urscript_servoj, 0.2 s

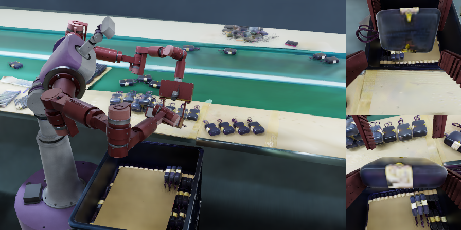R joints 55 40 -21 -110 108 31 -12, 447 -156 128, 24 68 -69, 88 -45 -13, 87. L joints -31 95 -27 -66 -94 81 45, 476 -96 134, -24 -60 -76, -94 35 2, 92. Camera 266 -1612 1173, 11 82 -56, 99 -14 0
servoj([0.9671, 0.7045, -0.3601, -1.9113, 1.8838, 0.5422, -0.2083]) # right
rq_move(15) # right
servoj([-0.5392, 1.6530, -0.4725, -1.1440, -1.6343, 1.4134, 0.7898]) # left
rq_move(0) # left

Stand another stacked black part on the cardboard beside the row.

servoj([1.1029, 0.7926, -0.4319, -1.9081, 1.8595, 0.6703, 0.2059]) # right
rq_move(128) # right
servoj([-0.5499, 1.5567, -0.4522, -1.2889, -1.5276, 1.3808, 0.5241]) # left
